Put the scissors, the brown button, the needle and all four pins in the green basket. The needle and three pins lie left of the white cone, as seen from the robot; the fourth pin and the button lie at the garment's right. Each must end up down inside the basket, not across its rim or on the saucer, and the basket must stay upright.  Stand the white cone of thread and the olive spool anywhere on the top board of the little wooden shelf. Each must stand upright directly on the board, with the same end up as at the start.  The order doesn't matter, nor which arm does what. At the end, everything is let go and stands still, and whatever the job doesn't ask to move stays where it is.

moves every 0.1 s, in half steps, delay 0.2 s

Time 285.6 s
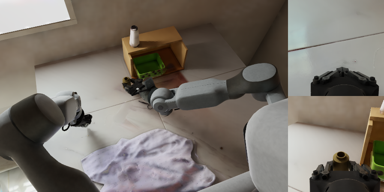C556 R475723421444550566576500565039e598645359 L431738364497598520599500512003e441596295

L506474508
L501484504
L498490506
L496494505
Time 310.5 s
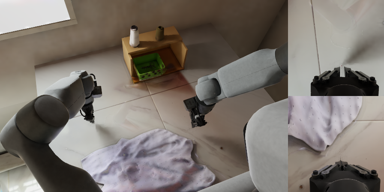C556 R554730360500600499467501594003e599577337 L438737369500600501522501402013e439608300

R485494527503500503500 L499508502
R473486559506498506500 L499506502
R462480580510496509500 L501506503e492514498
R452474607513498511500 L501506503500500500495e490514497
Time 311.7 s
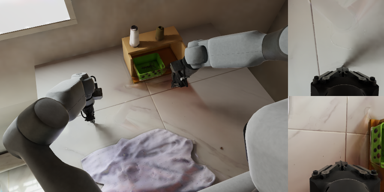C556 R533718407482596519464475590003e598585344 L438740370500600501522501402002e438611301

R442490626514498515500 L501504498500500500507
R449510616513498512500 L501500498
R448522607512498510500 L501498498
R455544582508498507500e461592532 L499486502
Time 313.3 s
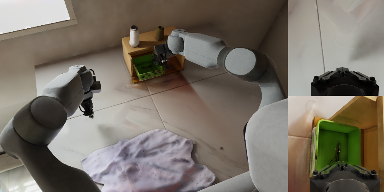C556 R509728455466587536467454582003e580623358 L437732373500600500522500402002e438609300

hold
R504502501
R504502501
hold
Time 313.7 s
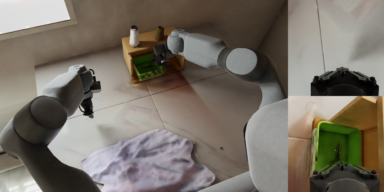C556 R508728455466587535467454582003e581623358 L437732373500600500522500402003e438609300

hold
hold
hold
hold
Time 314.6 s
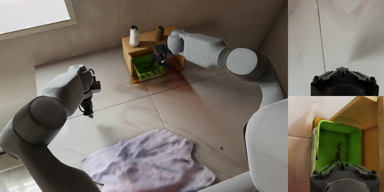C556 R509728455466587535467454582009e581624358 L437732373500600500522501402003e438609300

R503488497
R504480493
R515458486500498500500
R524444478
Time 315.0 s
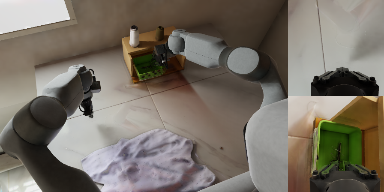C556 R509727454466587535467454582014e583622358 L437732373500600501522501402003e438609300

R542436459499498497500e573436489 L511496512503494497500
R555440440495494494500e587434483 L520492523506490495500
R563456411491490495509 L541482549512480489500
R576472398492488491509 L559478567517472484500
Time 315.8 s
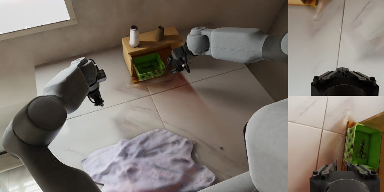C556 R529714426471593524454464581022e609600351 L451726389511598517546510412003e438611300

R581510376488486490500e590486459 L590466595525460474500
R577510375488488492500 L591464598525460474500
R581510376488488490500 L592470596522460476500
R579510376489486488500 L594472596524460476500e530530530
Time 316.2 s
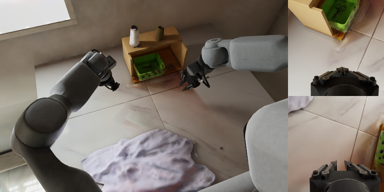C556 R546716401478596514443475578022e625594343 L469718410519590540573514433003e438616302

R579510376489486488500 L592482596525458474500e539534535
R577510375489486488500e578512451 L588492595524458476500
R577512375488486490500e581520448 L578516585521464479500
R571512373488488492500 L572530579517470480500
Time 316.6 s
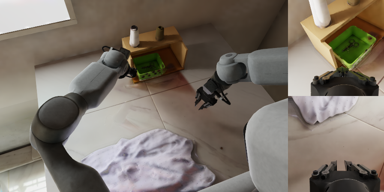C556 R563719376487599505433487573022e638591333 L487712431517577561592510462003e444624308

R571518382490490493500 L545548564511480487500
R566524389492490493500 L528556553506488494500
R555530406493494496500e557534457 L505558537503492497500
R542532421494496498500e551540464 L501556530
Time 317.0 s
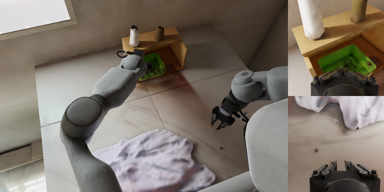C556 R578722352494600497426497567022e651594324 L501718446514568572598502479003e455637316

R522528448 L492544520
R513520466 L494530513
R506510487 L494514506
R502504494e509512497 L497508501
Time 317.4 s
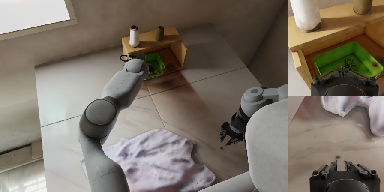C556 R586728339496600494424501565022e659600317 L502727451513567573598501481003e463645319

Re506510500 L500504500
L500504500
L500504500
hold
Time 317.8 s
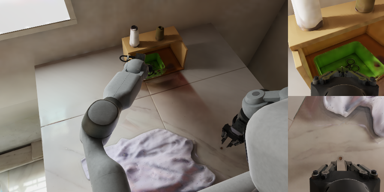C556 R587729338496600494424501565022e661601316 L501728451513567573598501482003e465646319

hold
hold
hold
L500500500500500500514
L500500500500500500513
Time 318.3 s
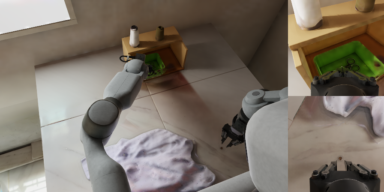C556 R587729338496600494424501565022e661601316 L501728451513567573598501482003e465646319

R498508499 L500498500500500500510
R499516497
R501528496e503528516 L500488494
R501534496e502532520 L497478491
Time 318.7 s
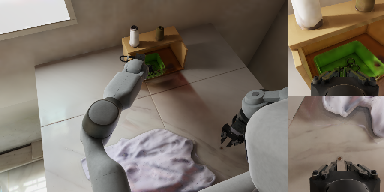C556 R586730338496600494424500565022e661602317 L501728451513567573598501482013e464645319

R500532494 L495458477499502502500
R500526494 L494446465497504501500
R501518498 L483442440496516507500
R503512499 L473446420492526512500
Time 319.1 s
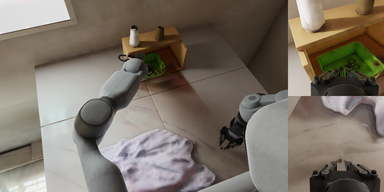C556 R586735338495600494424500565022e661606320 L499724448512568573598502482013e458641317

R504508501 L448466398488538517500
R502508501 L438482384487546521500
R502506501501500498495 L419502378483548526500
R503504499501500498495e504508501 L420508381483550526500e460418448
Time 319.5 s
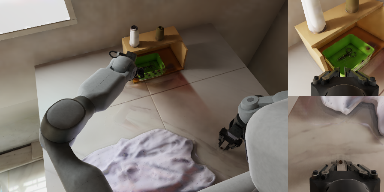C556 R586737338495600494424500565022e660607321 L491715431520573565591510460013e443627308

R502502501500500500494e505510497 L412510385484548524500e471424451
R501502498498500499494 L404512386483548526500
R503502499500500500494 L406512387483546526500
R503502499500500500494 L409512388486546525500
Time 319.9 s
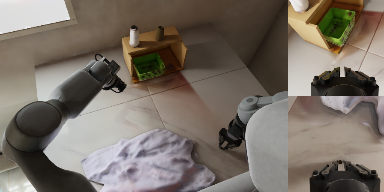C556 R586738338496600495424500565018e660608321 L476717409526583549571518432013e434614299

R501500498500500500495 L409512388486548525500
R500500500500500500495 L408514385484548524500
R500500500500500500495 L409510388484546524500e478476455
R501500498500500500495 L407512387484546524500e477480453
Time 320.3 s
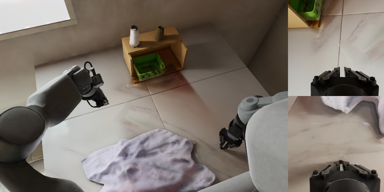C556 R586738338496600494424500565010e661608321 L454720383523593528533519408013e430603289

R500496500500500500495 L414512387484548524500
R500494500500500500507 L414512387484548524500
R497484501 L418516393487542521500
R495474503 L422524396488534517500
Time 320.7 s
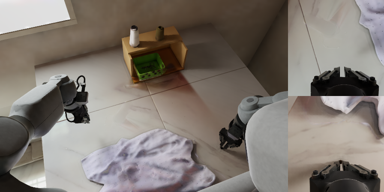C556 R586738338496600495424500565009e661608321 L437723363513598512500512401013e426599281

R491468508 L441532413490524512500e473506454
R488466511 L455534429494514506500e473514460
R490474512 L476528457497506501500
R493482510 L487520473
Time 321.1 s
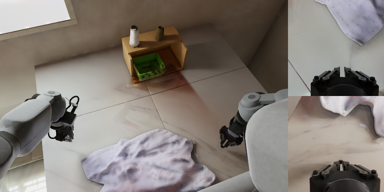C556 R585733338496600494424501565010e661606320 L419728341500600501472501404013e422597272

R496490505 L497508491
R499496504e503506499 L500504494
Re504508499
hold
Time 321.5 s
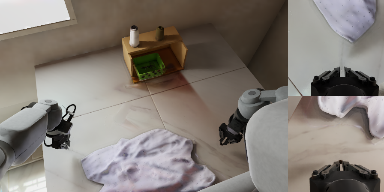C556 R584730339496600494424501565010e661605319 L416731336500600500471500404013e420598269

hold
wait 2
L500508500
L502516501
R491496514 L500528500
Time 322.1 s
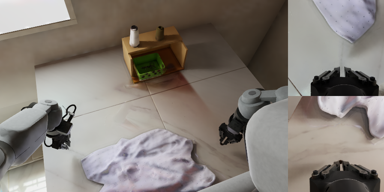C556 R584730340496600494424500565010e661606319 L416732336500600500471500404013e420599269

R483494526501502503500 L499532502
R468490557505506506500 L499528502
R453486577506510506500 L501522503
R439482602510510507500 L499514502
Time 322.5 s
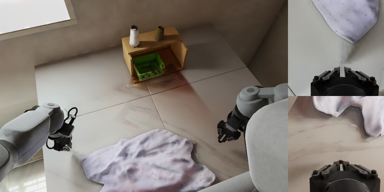C556 R581729343494600495425499566010e659605321 L417737336500600500471500404013e420601271

R431480615512510510500 L499510502
R428478622512512510500e448498553 L499508504
R427480620510512509500e446504552 L499508504
R423480618509512511500 L499508502500500500495
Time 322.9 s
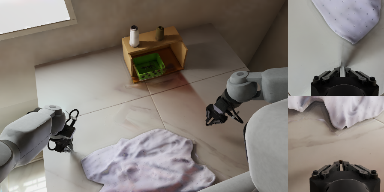C556 R568725364487599503431489572010e651603330 L417740336500600500471500404013e420603272

R425480619509512511500 L498508499500500500495
R425480619512512510500 L499508497500500500495
R423480620512512510500 L497508495500500500495
R423480618510512509500 L498508493497500501495
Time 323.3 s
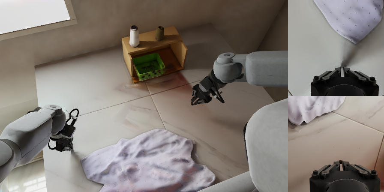C556 R554720388479597511440479577010e640604339 L417740337500600501470501405008e420603273

R423480620510512509500 L498508493
R421480618511512512500e432530542 L498508493
R419480617511512512500e431536539 L500508494
R419488617509512511500 L500508494
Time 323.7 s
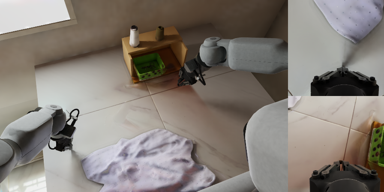C556 R541716410475595519449470580010e628605347 L417740337500600501470501405001e420603273

R417494617509512511500 L498508493
R422508610510512509500 L500504494
R426520603510510509500 L500500494
R436538578506506506500 L499488496
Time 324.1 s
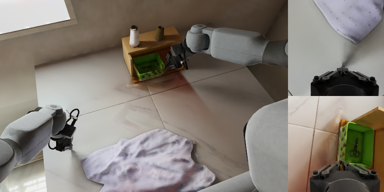C556 R524713437468590529461459582010e611613355 L417740337500600501470501405001e420603273

R445552560503506505500 L502476501
R459558537 L503466511
R470560522 L505464516e500490487
R480544510 L505470516e499494491
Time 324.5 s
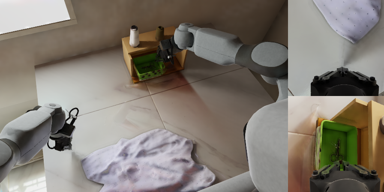C556 R513720453466587535467454583010e595623359 L417737337500600500470500404001e420602272

R484530505 L502480513
R489510503 L500490506
R492502500 L501494504
R494498500 L501496504
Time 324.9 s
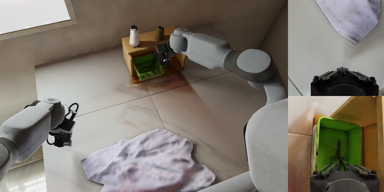C556 R511728455466588535467455583010e589630360 L417733338500600500470500405001e420600271

R494498500 L501498504
R494500498 L501498504
R494500498
hold
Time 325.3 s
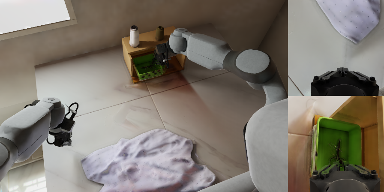C556 R510728455466587535467454583010e588631360 L418732339500600500470500405001e420600271

hold
hold
hold
R500500500502500501514 L506498508503496497500
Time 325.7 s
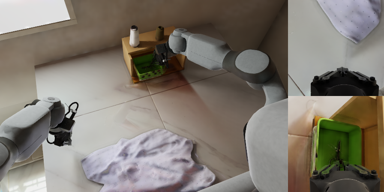C556 R510728455466587535467454583010e588631360 L418732339500600500470500405001e420600271

R500498500502500501514 L514496517504492495500
R504498499501500498510 L529492536504484493500
R505496504 L541488550507478490500
R506488500 L550484568511474487500
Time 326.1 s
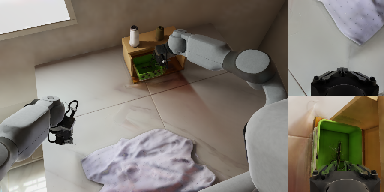C556 R509728455465587535467454582020e588631360 L419732341502600502473502404001e420600271

R508482494 L554484576509470484500
R514464488 L558482581509468484500
R522450482 L558482581511468485500
R537442468501502504500 L558482581511468485500e500526519
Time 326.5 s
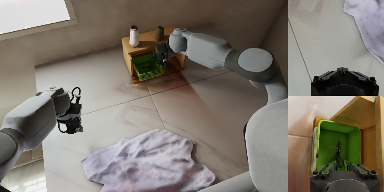C556 R510725454466587535467454582022e591628360 L431728355512599509496510401001e422603276

R552442455500504506500 L559482579511468485500e500528519
R572454437500508508500 L563482580512468483500
R582462425501512511500 L561480580512470483500
R591466411498514512520 L559482579511468485500
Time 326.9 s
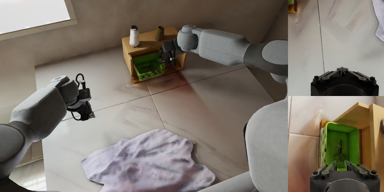C556 R518715446465586536470453583022e606619357 L444725372520596521522516404001e423608281

R594464408498514514520 L559482579511468485500
R591454411499514516537e649504425 L563482579509470484500
R591450411499514516527e642514414 L559482579509468484500
R578448424500512515540 L559482579512468483500
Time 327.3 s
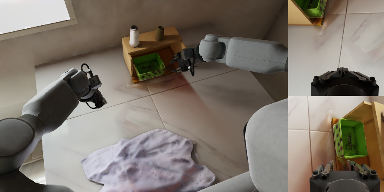C556 R534708429462584539482451585043e632614347 L457721388525591534546519414001e425612287

R569454434500510513529 L560482577512468483500
R548468452501508509518 L562482578511468485500
R534480466500506506505 L563482579511468485500
R516490484 L562482576510468482500
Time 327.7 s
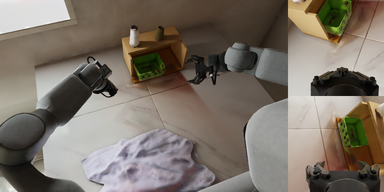C556 R549700415458580542493451587086e654617333 L469717405525585547568519429001e428618293

R506496494 L560484575510468482500e539516542
Re497484497 L559488579511468485500e548512547
Re496480499 L557492579511468487500
L557500579509468484500
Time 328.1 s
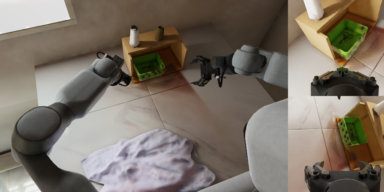C556 R552698412457579543496451587089e659619328 L483713421523577559585513449001e435623301

L559504579510468482500
L551514572509472484500
L542524566508476488500
L524542556504482493500e563542534
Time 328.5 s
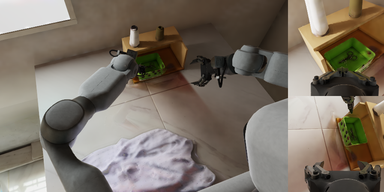C556 R552698412457579543495450587089e658617328 L495713437517570569596506471001e446631311

Re494480500 L517554547504490495500
Re494478500 L497558537502494501500
L492558527
L494538519
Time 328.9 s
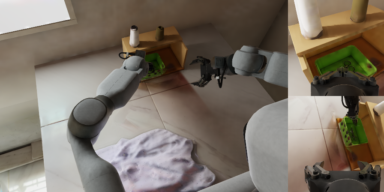C556 R552698412457579543496451587089e658616328 L502719447514567573598500480001e457639317

L492526512
L491512508
Re496486501 L495506503
Re496486501
